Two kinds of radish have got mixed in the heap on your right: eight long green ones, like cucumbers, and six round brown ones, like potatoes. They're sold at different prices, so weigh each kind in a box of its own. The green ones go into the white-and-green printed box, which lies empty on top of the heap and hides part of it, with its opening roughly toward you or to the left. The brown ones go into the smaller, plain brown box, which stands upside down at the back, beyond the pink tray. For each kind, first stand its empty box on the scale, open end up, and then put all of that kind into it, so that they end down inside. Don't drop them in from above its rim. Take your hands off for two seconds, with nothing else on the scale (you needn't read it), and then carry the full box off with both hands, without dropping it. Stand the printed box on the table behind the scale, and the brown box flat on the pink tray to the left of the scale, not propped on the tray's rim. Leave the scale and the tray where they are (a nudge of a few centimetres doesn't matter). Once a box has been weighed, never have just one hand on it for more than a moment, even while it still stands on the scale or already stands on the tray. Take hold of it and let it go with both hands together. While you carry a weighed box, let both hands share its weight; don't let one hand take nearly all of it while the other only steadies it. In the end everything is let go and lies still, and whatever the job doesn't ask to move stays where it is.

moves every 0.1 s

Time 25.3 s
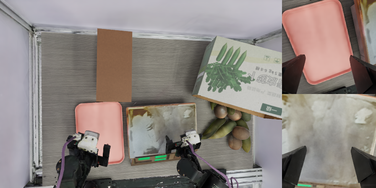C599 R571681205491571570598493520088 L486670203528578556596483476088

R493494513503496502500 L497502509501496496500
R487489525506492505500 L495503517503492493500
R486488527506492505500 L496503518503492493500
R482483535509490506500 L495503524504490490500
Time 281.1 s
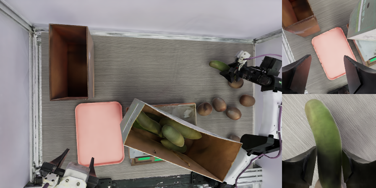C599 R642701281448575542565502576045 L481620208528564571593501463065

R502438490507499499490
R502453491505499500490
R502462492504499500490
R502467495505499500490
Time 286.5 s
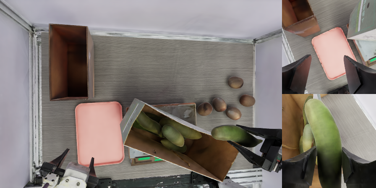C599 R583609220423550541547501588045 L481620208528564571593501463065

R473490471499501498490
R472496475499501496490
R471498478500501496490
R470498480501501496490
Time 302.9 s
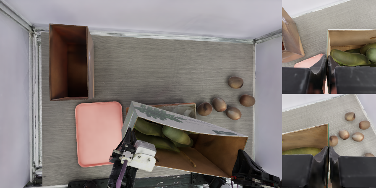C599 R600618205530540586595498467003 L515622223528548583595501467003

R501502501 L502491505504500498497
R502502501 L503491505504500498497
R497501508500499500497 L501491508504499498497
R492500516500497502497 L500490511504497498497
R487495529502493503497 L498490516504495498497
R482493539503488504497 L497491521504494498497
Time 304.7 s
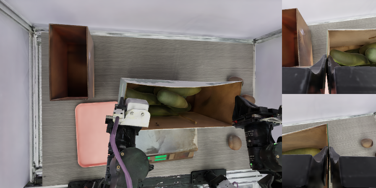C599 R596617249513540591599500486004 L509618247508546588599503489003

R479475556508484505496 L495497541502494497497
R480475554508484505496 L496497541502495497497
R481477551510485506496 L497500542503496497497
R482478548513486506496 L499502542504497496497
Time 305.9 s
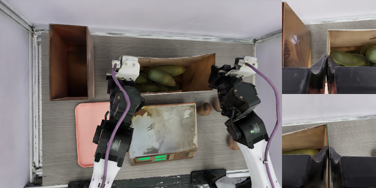C599 R595646275512547588599496488005 L507645269502552585600505495003

R486447501520488510495 L499478498513500494497
R486455502516488508495 L499481499511500495497
R487462502514489507495 L499487499509500495497
R488468501512489506495 L499491499507500496497
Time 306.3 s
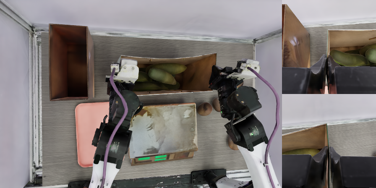C599 R595645275512543590599497488005 L508645269503549587600504494003

R489473501510490506495 L499493499506500496497
R489478502508490505496 L499495499506500496497
R490483502507491505496 L499497499505499496497
R490487502506491504496 L499499498505499496497
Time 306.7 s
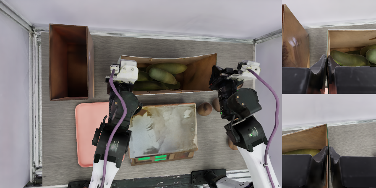C599 R595645274511541591599498488005 L508646269503547588600503494004

R491492502504491504496 L499500499504500497497
R492496503503492503496 L499502500503500497497
R492500503502492502496 L499503500503500497497
R493504504501492502496 L499505501502500497497
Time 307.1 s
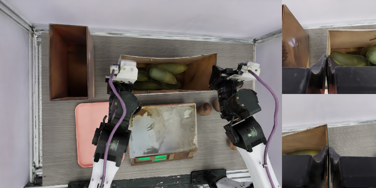C599 R595645275511539591599499488005 L508647270504546589600503494004

R493507504500493502496 L499508502502500497497
R494511505499493501496 L499509502502500497497
R494511504498493501496 L499509502
R494513505498493501496 L499511502
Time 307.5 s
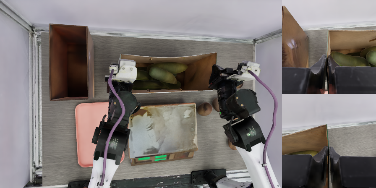C599 R595645275512538592599499488004 L508647271504544589600502494004

R494516506497493501496 L499513503
R494518507497492501496 L499514503
R494520508497492501496 L499516503
R493523508496492501496 L498519504499499499497
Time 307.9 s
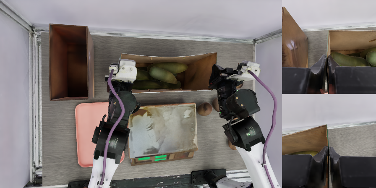C599 R595645275512537592599499488004 L508648271504544590600502494004

R493524508496492501496 L498519503
R494524508496493501496 L498519503
R494523507495492501496 L498519503
R494523507495493501496 L498519502
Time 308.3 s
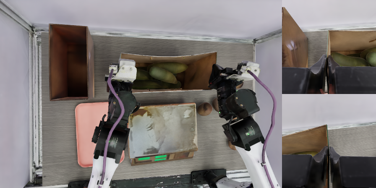C599 R595645276512537592599499488004 L508648272504543590600502494004

R494523507495492501496 L498519502
R494523507495492501496 L498519502
R494523506495492501496 L498517502
R493522505495493501496 L498516500496500500497
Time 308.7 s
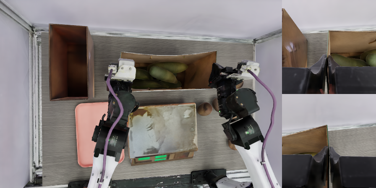C599 R595646277511536593599499489004 L508648273505541591600501495004

R493521503494493501496 L498516498495500500497
R493520500494494500496 L498515497495500501497
R494520498493495500496 L499515497495500501497
R495519495493496499496 L499514497495500501497
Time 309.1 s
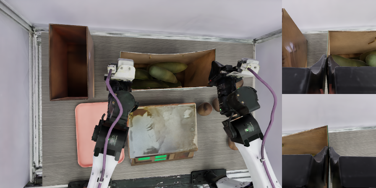C599 R595646279508535593600501492004 L507649273504540591600500495003

R495518495493497499496 L499514497495500501497
R495518494493498499496 L499513497495500501497
R496518494493498499496 L500513497495500501497
R496517494493498499496 L500512497495501501497
R496517494493498499497 L499512497495500501497
R496517494493498499497 L500512497495500501497
R496517495493498499497 L500512497495500501497
R496517494493498499497 L500512497496500501497
R496517494494498499497 L500511497496500501497
R496516494494498499497 L500511497496500501497
R496517494493498499497 L500511497496500501497
R496517494493498499497 L500511497496501501497
R496517494493498499497 L499511497496500501497
R496516494494498499497 L500511497496500501497
R498504497497499499540 L500502499498500500540
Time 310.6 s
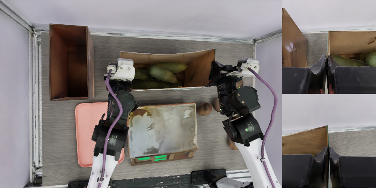C599 R595647279507535593600501492006 L507649273504541591600500495006

R500492499500500500540 L501493500500500500540
R500490500501500500535 L502491501501501500536
R496479502505499502500 L505484505505502499505
R492459499506498502500 L506470505505502499500
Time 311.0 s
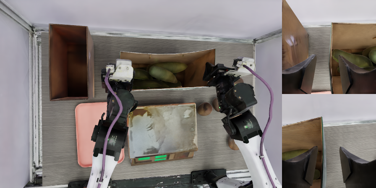C599 R597652278509542590600498491043 L506652271502546589600501497044

R491447496505497502500 L506459502504503499500
R494432484503493502500 L498444494503504499500
R497422472503489502500 L491438485502505500500
R507437465501483501500 L477455487500505500500
